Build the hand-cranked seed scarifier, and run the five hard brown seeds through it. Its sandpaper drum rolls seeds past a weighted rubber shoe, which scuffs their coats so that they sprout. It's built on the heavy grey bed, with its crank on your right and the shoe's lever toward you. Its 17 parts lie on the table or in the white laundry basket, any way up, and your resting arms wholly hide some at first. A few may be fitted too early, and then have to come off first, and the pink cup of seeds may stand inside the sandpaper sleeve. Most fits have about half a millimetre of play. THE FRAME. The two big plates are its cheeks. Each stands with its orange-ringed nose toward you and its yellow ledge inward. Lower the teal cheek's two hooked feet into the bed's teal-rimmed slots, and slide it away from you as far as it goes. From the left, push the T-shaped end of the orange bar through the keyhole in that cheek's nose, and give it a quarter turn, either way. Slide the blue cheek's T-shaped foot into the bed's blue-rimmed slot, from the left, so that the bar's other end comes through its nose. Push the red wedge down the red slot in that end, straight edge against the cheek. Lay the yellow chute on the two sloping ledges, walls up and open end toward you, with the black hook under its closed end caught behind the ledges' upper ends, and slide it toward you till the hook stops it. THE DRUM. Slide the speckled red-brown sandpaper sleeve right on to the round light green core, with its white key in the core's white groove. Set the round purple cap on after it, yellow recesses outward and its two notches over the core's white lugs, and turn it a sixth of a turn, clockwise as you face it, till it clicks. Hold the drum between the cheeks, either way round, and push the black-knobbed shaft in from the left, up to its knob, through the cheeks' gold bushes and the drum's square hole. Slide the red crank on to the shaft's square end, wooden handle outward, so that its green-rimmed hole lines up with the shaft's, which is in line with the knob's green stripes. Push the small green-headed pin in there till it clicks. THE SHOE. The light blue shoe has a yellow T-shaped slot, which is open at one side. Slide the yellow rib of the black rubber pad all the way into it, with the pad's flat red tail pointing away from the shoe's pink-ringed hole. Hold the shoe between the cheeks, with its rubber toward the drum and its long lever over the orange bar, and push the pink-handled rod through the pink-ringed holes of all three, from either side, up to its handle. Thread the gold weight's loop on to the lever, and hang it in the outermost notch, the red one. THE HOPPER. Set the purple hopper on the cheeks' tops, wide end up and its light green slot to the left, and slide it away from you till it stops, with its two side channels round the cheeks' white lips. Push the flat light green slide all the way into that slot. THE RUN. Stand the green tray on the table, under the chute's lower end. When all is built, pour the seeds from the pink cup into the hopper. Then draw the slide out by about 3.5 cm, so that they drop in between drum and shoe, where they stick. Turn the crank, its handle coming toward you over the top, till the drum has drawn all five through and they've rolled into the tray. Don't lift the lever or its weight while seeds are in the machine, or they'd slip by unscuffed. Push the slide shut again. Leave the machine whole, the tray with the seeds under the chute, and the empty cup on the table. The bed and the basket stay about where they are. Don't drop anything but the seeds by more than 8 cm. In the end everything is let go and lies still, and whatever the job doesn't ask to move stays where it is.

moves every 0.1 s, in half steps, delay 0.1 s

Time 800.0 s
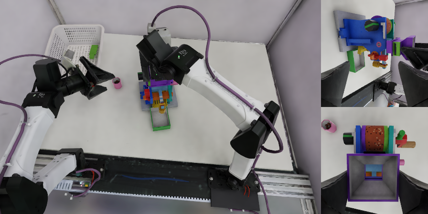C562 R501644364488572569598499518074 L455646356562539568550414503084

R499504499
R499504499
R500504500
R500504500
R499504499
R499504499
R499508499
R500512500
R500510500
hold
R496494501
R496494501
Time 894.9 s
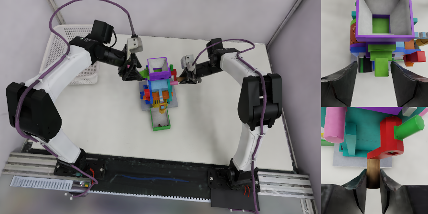C562 R521679381413549499484474595019 L484655370586550511514497401057

L493502484494500503500
L493502484494500503500
L483496477494500503500
L475488471494502503500
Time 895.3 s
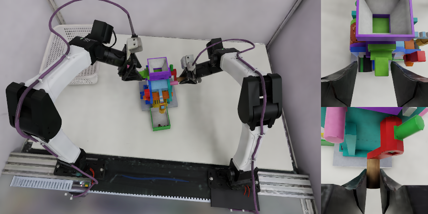C562 R521679381413549499484474595019 L483655369586551510515496401057

L461478474
L454474478
L458474480
L466474477503508500500
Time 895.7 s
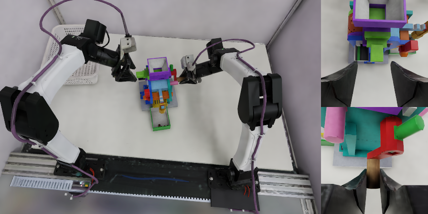C562 R521679381413549499484474595019 L476652367584552511517494402057

L471482456507518501500
L471486439511528503500
L481496418516536504500
L492506404518542504500
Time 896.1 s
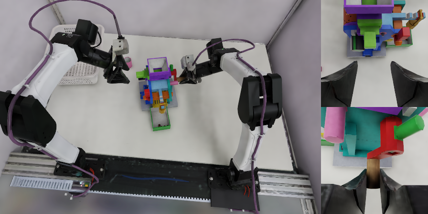C562 R521679381413549499484474595019 L471651361584554507509499400057

L502512414514538503500
L519536417508536503500
L535548427506534503500
L540556432503530503500
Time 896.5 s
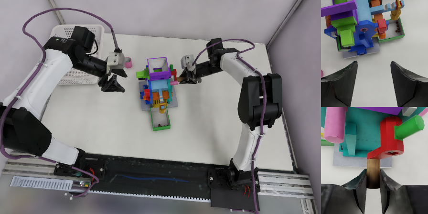C562 R521679381413549499484474595019 L471653350583556497492507401057

L530538459506520500500
L523528475508514500500
L519526482508512500500
L523532478507512501500
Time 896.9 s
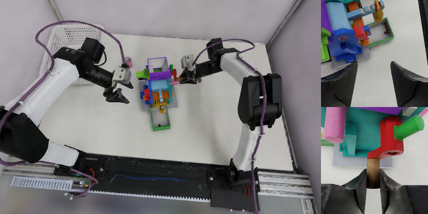C562 R521679381413549499484474595019 L475657344583556492484509402057

L520532478504512501500
L517528483503508503500
L513524487503506503500
L511524486503506503500
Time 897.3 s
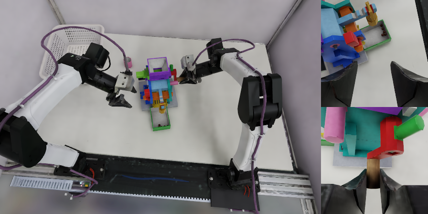C562 R521679381413549499484474595019 L477660341583555489479512403057

L510526485501506504500
L510528485501506504500
L507526487500504506500
L503522492500502506500
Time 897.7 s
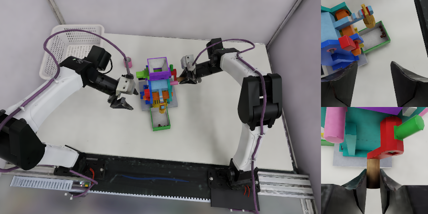C562 R521679381413549499484474595019 L479661339583555488477514404057

L501518496500502506500
L500518497499500507500
L500518494497500506500
L500518494497500506500
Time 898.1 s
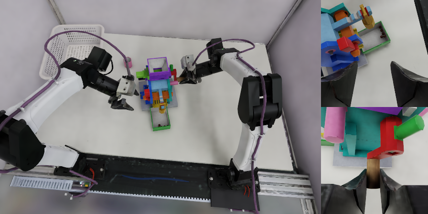C562 R521679381413549499484474595019 L479662339582555488476515404057

L499516496
L499510499
L500506500
L500506500
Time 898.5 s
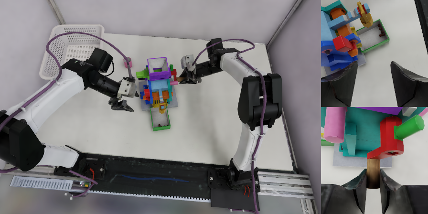C562 R521679381413549499484474595019 L479663339581557488476514404057

L501504499
hold
hold
hold
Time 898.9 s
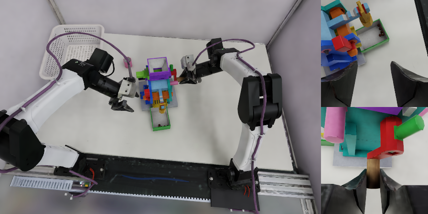C562 R521679381413549499484474595019 L479663339581557488476513404057

L500474503
L501448504
L501422504500500503500
L503402503503500506500
L501426493501498518493
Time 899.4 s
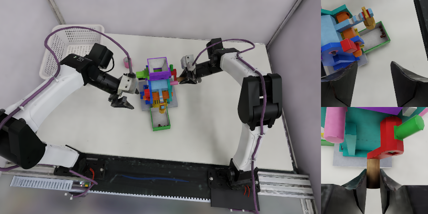C562 R521679381413549499484474595019 L480655341581557489476515404057

L499458484498496533493
L497496483498492547486
L493516490502488554491
L490524498509484555485
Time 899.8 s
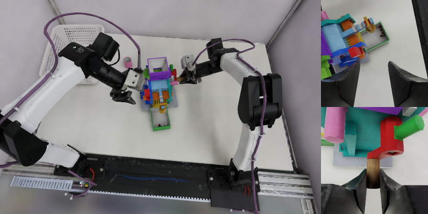C562 R521679381413549499484474595019 L482651338570570488473511405042

L487524507515482555490
L490518515524478553484
L490512521529476550490
L493504524535474547485
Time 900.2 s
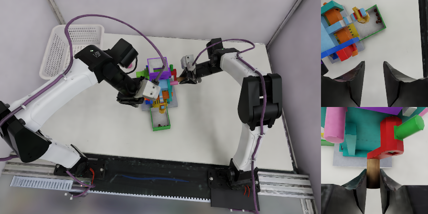C562 R521679381413549499484474595019 L483657336550587496473510404025

L497498531541474541490
L504488535546472536486
L508482537551472532492
L514472540555472525493
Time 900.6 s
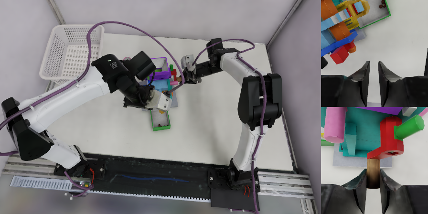C562 R521679381413549499484474595019 L484660335529595513476520405008

L519464540561472519500
L524456538562472512500
L529450536565472506500
L535446533566474502500
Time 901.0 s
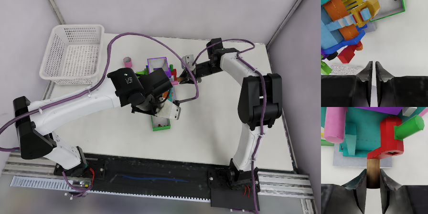C562 R521679381413549499484474595019 L487660336517591537479540411004

L538442530568474498500
L541438527569476491500
L542434526569476485500
L542438529565478481500
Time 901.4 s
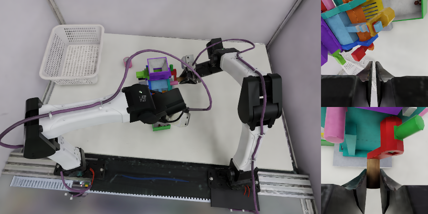C562 R521679381413549499484474595019 L494656336514578561483563424004

L539446529562478481500
L535468547554480484500
L528484565547480485500
L520500584535484488500
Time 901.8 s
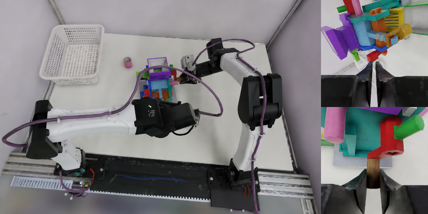C562 R521679381413549499484474595019 L501654339515562577491579439004

L513504591527488490500
L509500586521492493500
L506494575518496496500
L507488561516498496500
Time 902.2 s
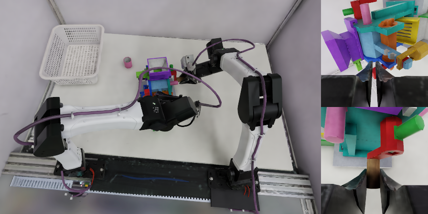C562 R521679381413549499484474595019 L502658350513556582496583444004

L504488552514500497500
L502490545511500497500
L501492538508500500500
L501490533507500499500
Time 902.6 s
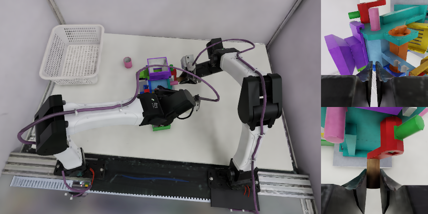C562 R521679381413549499484474595019 L502659355514553584497585447004

L500490531506500500500
L497490531
L495490532
L497492528
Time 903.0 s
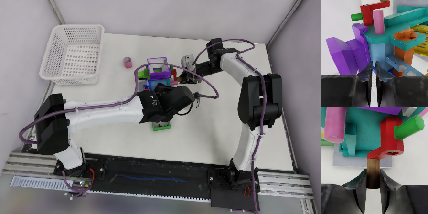C562 R521679381413549499484474595019 L502658358514553584497585447004

L497492523
L498492516
L498490513
L497490514
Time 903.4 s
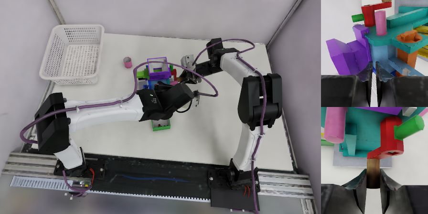C562 R521679381413549499484474595019 L503659359514553584497585447004

L497490514
L497492511
L497494508
L499496504
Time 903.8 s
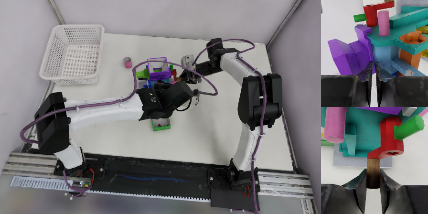C562 R521679381413549499484474595019 L502658361514552584497585448004

L499496501
L497496503
L496498501
L496496501
hold
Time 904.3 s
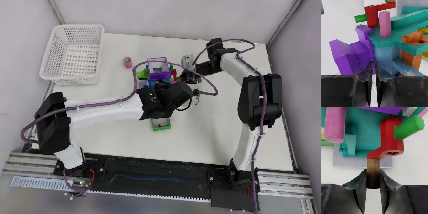C562 R521679381413549499484474595019 L502658361514551585497586449004

hold
hold
hold
L500500506
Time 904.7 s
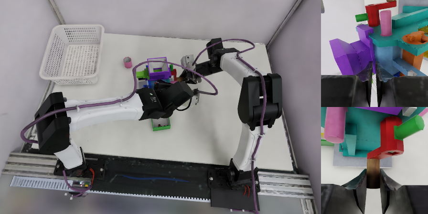C562 R521679381413549499484474595019 L502658361514551585497586449004

L500500511
L500500511
L501500513
L504498513
L506498514
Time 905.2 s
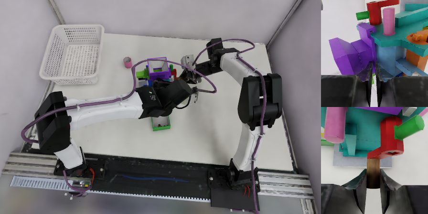C562 R521679381413549499484474595019 L501658363512551585497586449004

L507498516
L510498510
L511498506
L513498504499504496500
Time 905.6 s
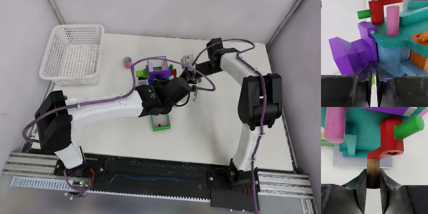C562 R521679381413549499484474595019 L500658365511550586497586450004

L513498502499504496500
L513498502499504496500
L513498502499504496500
L511498503499504496500
L511498503
L507496501
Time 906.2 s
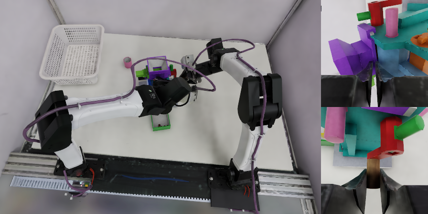C562 R521679381413549499484474595019 L501658365513551585496586449004

L504494501
L501494501
L501492501
L501494501
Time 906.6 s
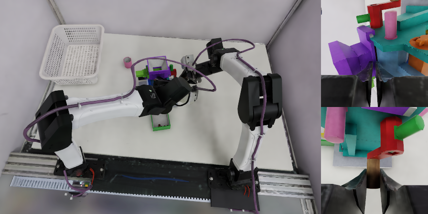C562 R521679381413549499484474595019 L502658365513551585497586449004

L501494501
L499496501
hold
hold
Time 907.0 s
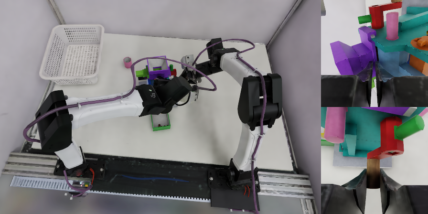C562 R521679381413549499484474595019 L502658365514551585497586449004

hold
R500502500500500500536 L502498484
R500502500500500500536 L505498468
R511496500500500500532 L502486448
R523494500499502501500 L494476431
R535488499 L488466419499500501540
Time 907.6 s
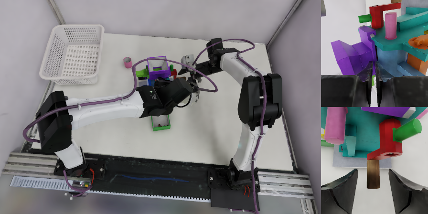C562 R521678381412548499484473595054 L504657361514551585496586449004

R541484499 L475458423500498500540
R542482500 L469456437501496499535
R538480502 L468462447501494499508
R533480502 L471472456501494501505
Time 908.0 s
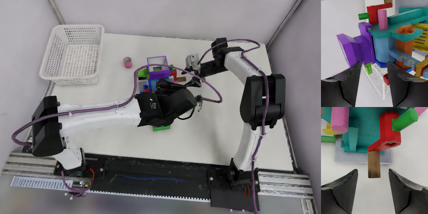C562 R526677381412548499485473595054 L504652352517551584496586449049

R530484499 L472478460500494503500
R528486500 L475480463500494503500
R525492497 L476480467
R524494499 L476478470
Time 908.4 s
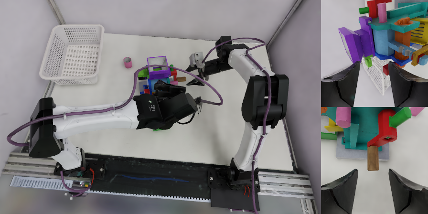C562 R528674381412547499484472595054 L502650348515551584496586448049

R523494500 L476480473
R524494502 L478478472
R524496502 L478478472
R520500500 L479480476
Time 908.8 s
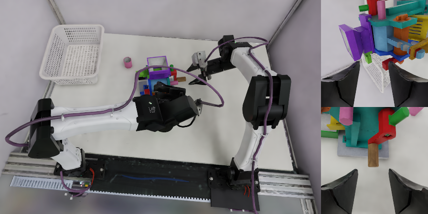C562 R530672381412547500484471595054 L502649346515552584496585448049

R514504500494500497500 L479484481
R511506500494500497500 L480486486
R510506502 L482486487
R510510502494502497500 L483486489
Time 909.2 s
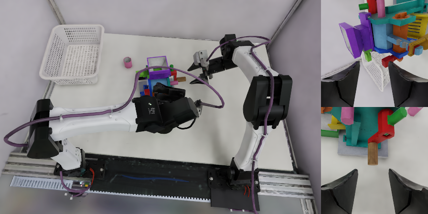C562 R531671381412547499484471594054 L501649345514552584496585448049

R510514502493502499500 L483486489
R508514503 L485488490
R506514503 L489492494
R503514500 L493500499
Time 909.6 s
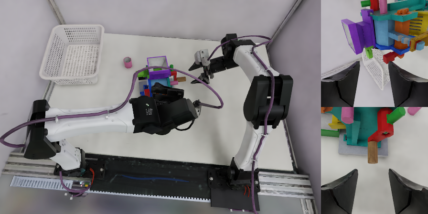C562 R532671382412548499485473595054 L500646343514551585498586449049

R500510500 L497506500
R500504500 L500508500
L503508500
L503508500
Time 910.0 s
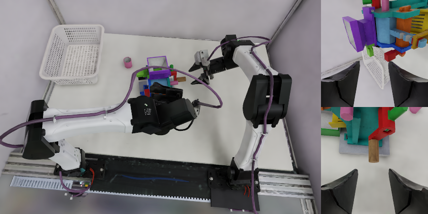C562 R532672381412548499484474595054 L499646343514550585498586449049

L503508500
L503508500
L503508500
L503508500
L503508500
L503506500
L503506500
L500506500
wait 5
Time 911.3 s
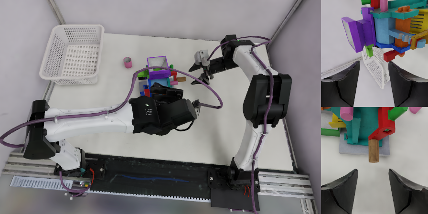C562 R532672381412548499484474595054 L499647343513551585497586449049

hold
hold
hold
hold
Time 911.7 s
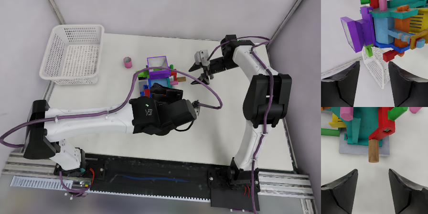C562 R532672381412548499484474595054 L499647343513551585497586449049

done
